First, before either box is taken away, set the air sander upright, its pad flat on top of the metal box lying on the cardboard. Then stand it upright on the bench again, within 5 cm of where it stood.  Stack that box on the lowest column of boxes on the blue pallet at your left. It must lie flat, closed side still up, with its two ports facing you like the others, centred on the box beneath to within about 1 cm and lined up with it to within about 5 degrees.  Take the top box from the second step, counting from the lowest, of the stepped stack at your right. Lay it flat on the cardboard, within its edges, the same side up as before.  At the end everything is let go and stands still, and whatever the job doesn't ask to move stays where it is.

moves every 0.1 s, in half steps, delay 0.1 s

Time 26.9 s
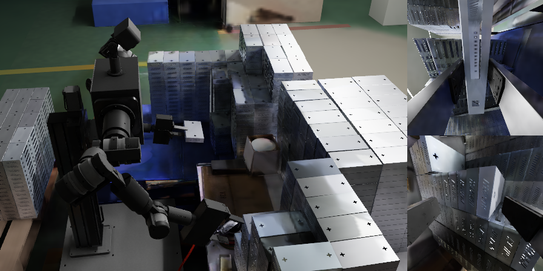C535 R521778505582553523551415513086e426680468 L474824730598515511485599498028e370771766

L521502616504496486490e542476550
L540502612504496486490
L553502606502496488490
L564502595501496490490
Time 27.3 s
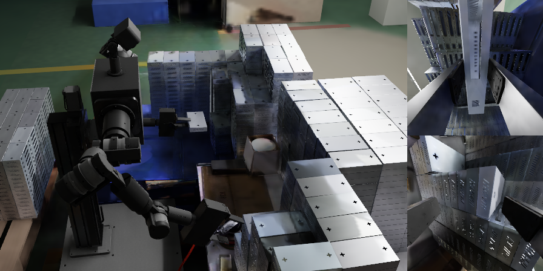C535 R521778505582553523551415513086e426680468 L480825751599508513493600498028e377768774

L571504586503496490490
L557502560503496492490
L542500536501496494490
L520500515
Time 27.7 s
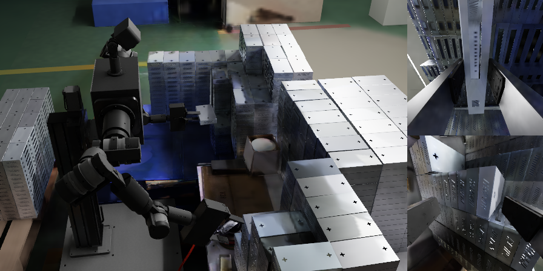C535 R521778505582553523551415513086e426680468 L492826767599501516499600500028e386769775

L506498503e514498504
Le509496505
hold
hold
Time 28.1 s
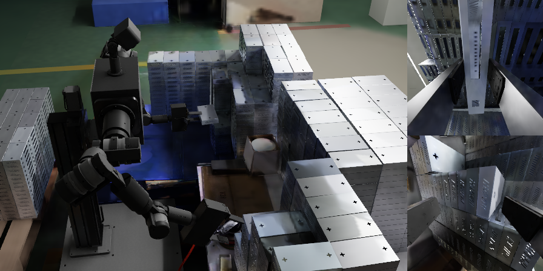C535 R521778505582553523551415513086e426680468 L493826767599501517500600499028e388769775

hold
hold
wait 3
L523506507
L545510514500502500490
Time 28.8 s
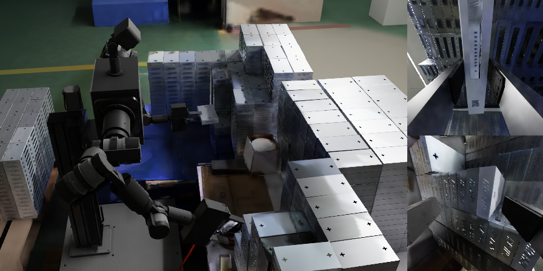C535 R521778505582553523551415513086e426680468 L495827768599501517499600500028e390770775

L556512517
L560514518500502500490
L545514512
L526516505
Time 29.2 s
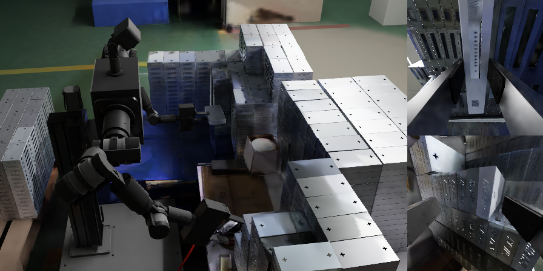C535 R521778505582553523551415513086e426680468 L505829772599501516499600500028e397772774

L514518502
L510518501
L506510501
hold
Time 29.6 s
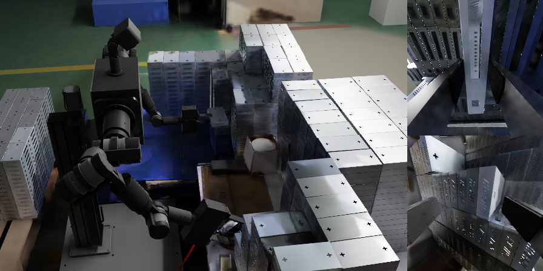C535 R521778505582553523551415513086e426680468 L508833772599501516499600500028e401774771

hold
hold
L500500500500502500514
L500500500500502500514
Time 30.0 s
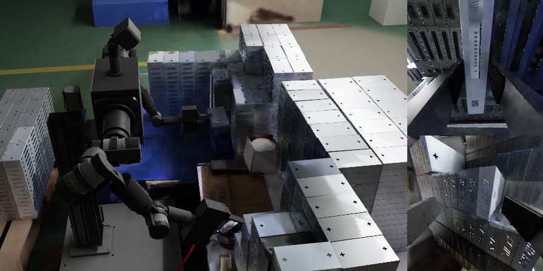C535 R521778505582553523551415513086e426680468 L508833772599501515500600500030e401774771

L500500500500500500509
hold
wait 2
L482500496
L465500493
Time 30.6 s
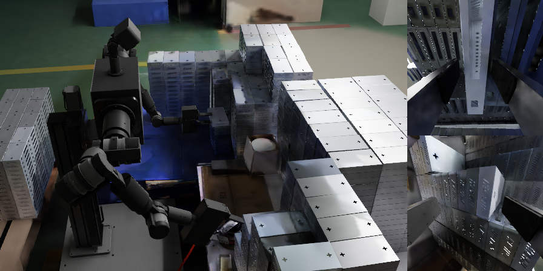C535 R521778505582553523551415513086e426680468 L508833772599500515500600499042e401774771

L470502498500500500484
L486500502500498500484
L496500503500498500476
L497500506500498500480
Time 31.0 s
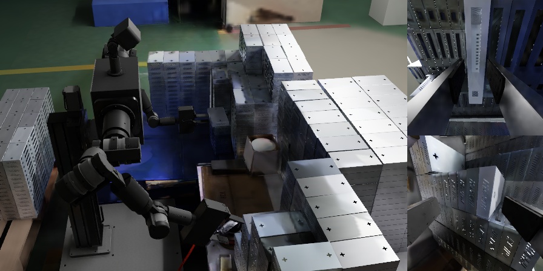C535 R521778505582553523551415513086e426680468 L503833771599500515500600499021e398774771

L503500504500498500485
L509500505500498500491
L516500504
L522500503
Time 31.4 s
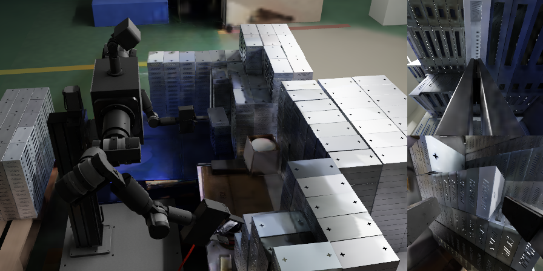C535 R521778505582553523551415513086e426680468 L505833773599500517500600499000e399774771

L522500505
L522498505
L512498502
hold
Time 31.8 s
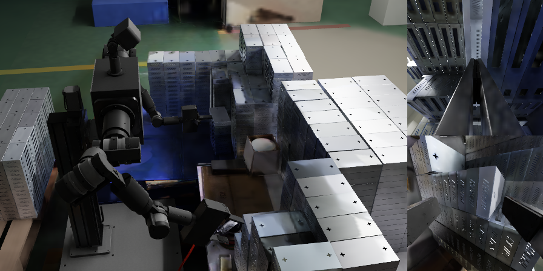C535 R521778505582553523551415513086e426680467 L509832774598500517500600500000e401774771

hold
hold
R518504516499500504500 L474500497500500500514
R534508533497500510500 L449498491500500500506
R539508541498502514500 L425482488500500500540
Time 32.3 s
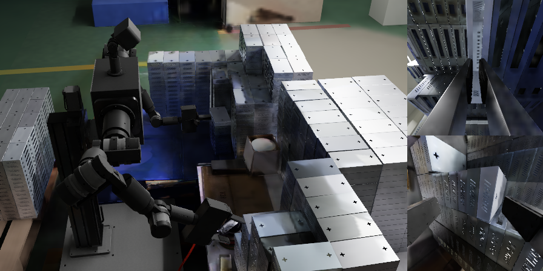C535 R523779506580555522553417515086e428681467 L505832773599500517500600499006e398774771

R537512539500502516500 L411464486500500500540
R529516528500502518500 L425468490500500502540
R524518519497502520500 L446478493500500502540
R509516509496502512495 L474488497500500500526
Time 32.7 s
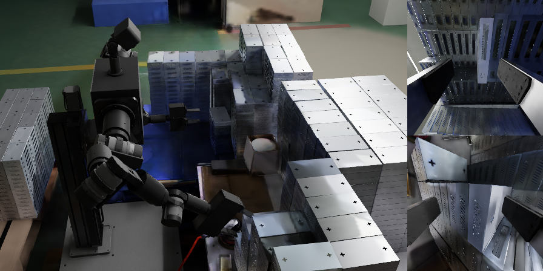C535 R531781513574564521562423516086e437682467 L490827770599500517500600499070e387768776

R494514503500500502495 L492498501500500500506
R494506499503500496491
R496502499503500492491
R494502501504500484491
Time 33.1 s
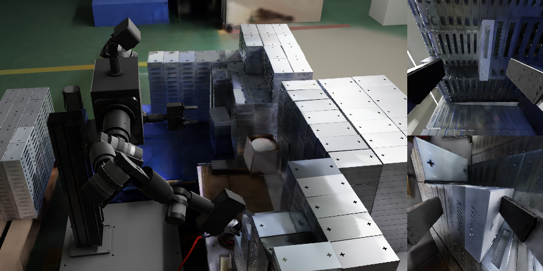C535 R532781514574564520562423516077e440682468 L487826770599500517500600499085e386767777

R492504501507500477491e470562466
R492506501508500471491
R490506501508500467491
R490508501513502465491
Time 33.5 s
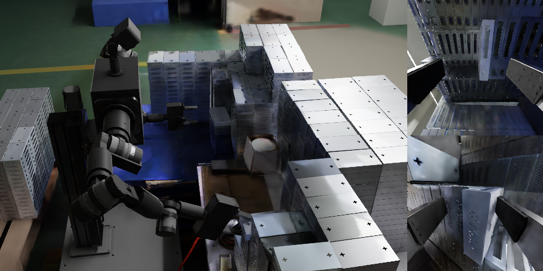C535 R531781514585547523545412513065e433697462 L487826770599500517500600499085e386767777

R492506501513502463491
R494504501510500467491e449600503
R494506501508500473491e475568509
R496506501502500486493
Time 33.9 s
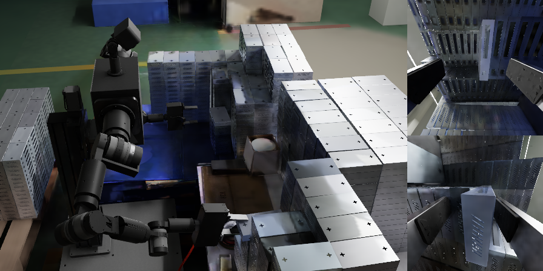C535 R530780514594521526521402505055e418721458 L487826770599500517500600499085e386767777

R498506502
R498506502
R498506502
R498508502
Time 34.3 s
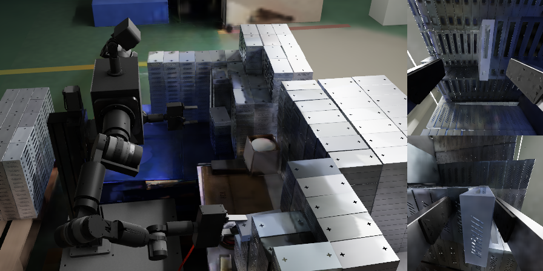C535 R530780515595517525516401504052e416725459 L487826770599500517500600499085e386767777

R498508500
R498508500
R498506502
R496506501
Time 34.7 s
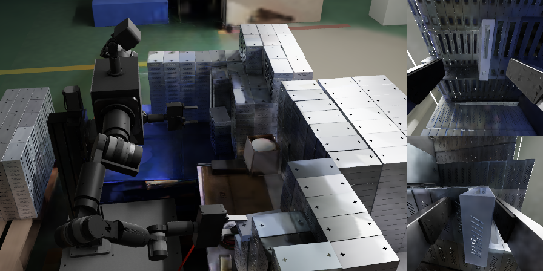C535 R530780515595517525516401504051e416726459 L487826770599500517500600499085e386767777

R496508499
R498508500
R498506502
R498506502
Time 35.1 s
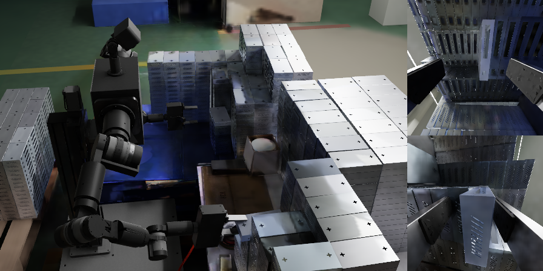C535 R530780515595517525516401504051e416725459 L487826770599500517500600499085e386767777

R498508502
R496494487503502492515
R495482475504506482515
R494480467505508476500
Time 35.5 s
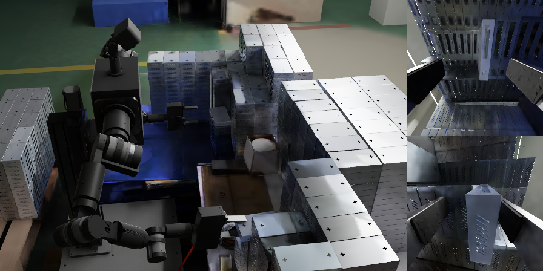C535 R529780513596514524514401503063e416727459 L487826770599500517500600499085e386767777

R495482463508510471500
R497490479504506482460
R500496498501500496460
R500498502500500500460
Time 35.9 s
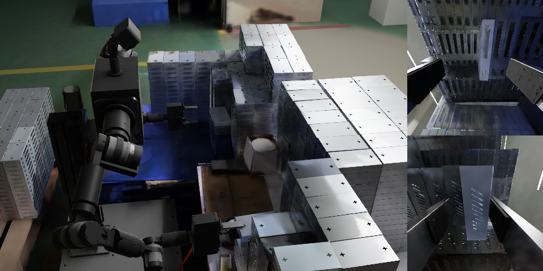C535 R528778507598500520500400499037e413733461 L487826770599500517500600499085e386767777

R500500500500500500469
R500502500500500500473
R500500500500500500473
R500500500500500500473
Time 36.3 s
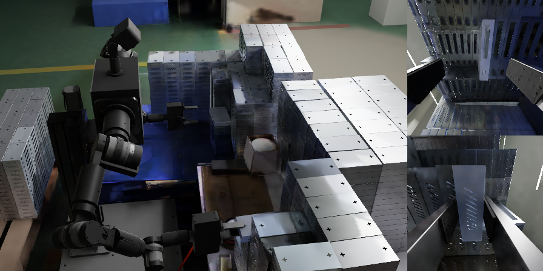C535 R528777507598499520499400499028e413732461 L487826770599500517500600499085e386767777

R489480507
R480460514500498500490
R473472553500490500490
R468488591500484500490
R466504608502482500490
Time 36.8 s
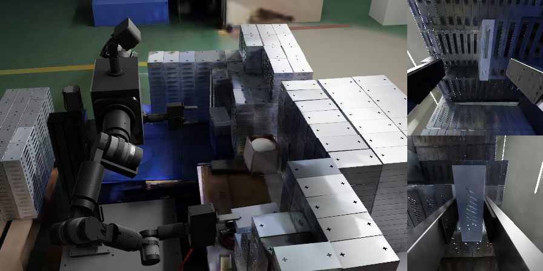C535 R523773515597500525500400500028e413729460 L487826770599500517500600499085e386767777

R465512610502482500490
R469522611500488502490
R472532609499494506490
R474538607501496508490e488594547
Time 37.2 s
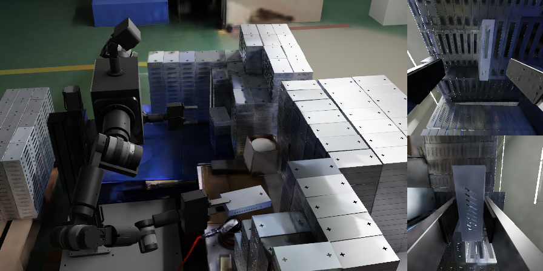C535 R516777539594502535502400502028e410742465 L487826770599500517500600499085e386767777

R476542606501496508490e493592554
R480548606501496506490
R482552605501496506490
R488554603501500508490
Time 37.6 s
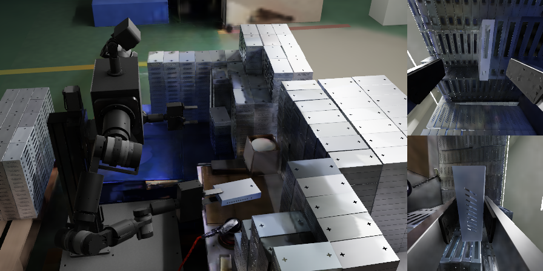C535 R511787562592508538507400503028e407761478 L487826770599500517500600499085e386767777

R493558602499502508490
R495562600501508508490
R499562599501512508490
R501564599501512508490e509556618
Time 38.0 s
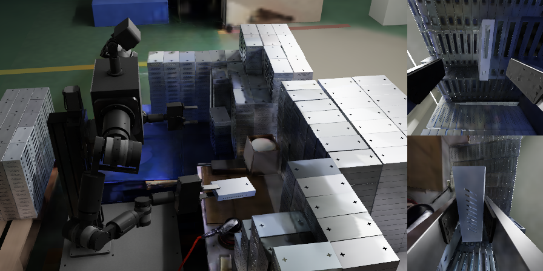C535 R509802586593514534514401505028e405779502 L487826770599500517500600499085e386767777

R506566596501512508490e506544624
R508566596499512508490
R505566598499512510490
R508568592499512508490
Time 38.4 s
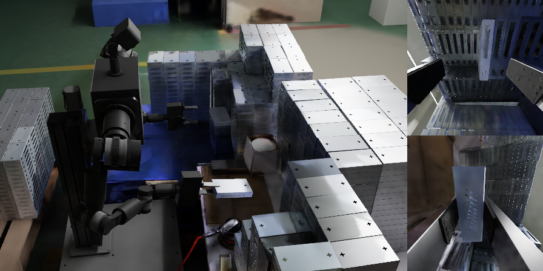C535 R510816603594520526520402505028e406786524 L487826770599500517500600499085e386767777

R508570590499512508490
R508566564499508504490
R507560541502504502490
R503556521e548498535
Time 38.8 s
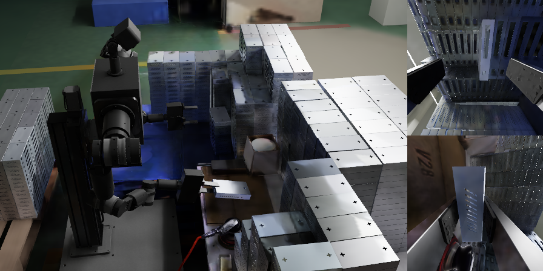C535 R511834619595526519526403504028e415787546 L487826770599500517500600499085e386767777

R503550508e545496524
R504524503
hold
hold
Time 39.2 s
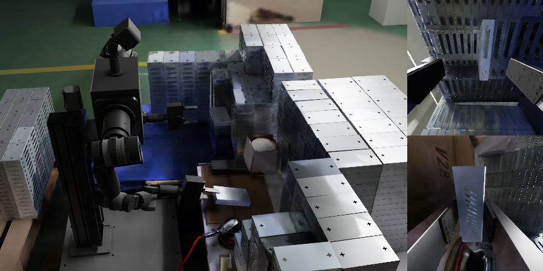C535 R511841620595526519526403504028e421787550 L487826770599500517500600499085e386767777

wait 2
R500506500
R500514502
R500516500
R500518500
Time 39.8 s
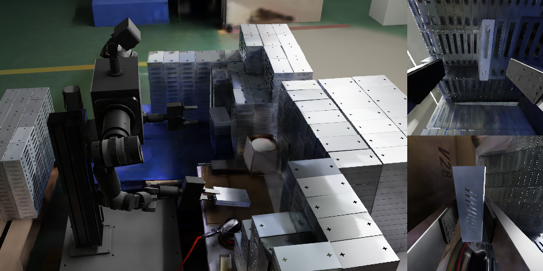C535 R511842620595526519526403504028e421786551 L487826770599500517500600499085e386767777

R502518500496500514515
R504516503494500529515
R498522500498502532512e501504480
R492524497497502526500e512504485
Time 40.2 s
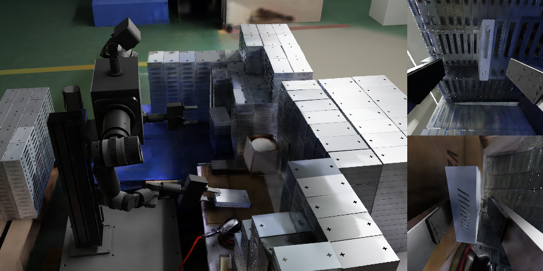C535 R512845621591538518538408507044e421787550 L487826770599500517500600499085e386767777

R484514496498500514500
R476502495
R473498492
R473494494e502504482
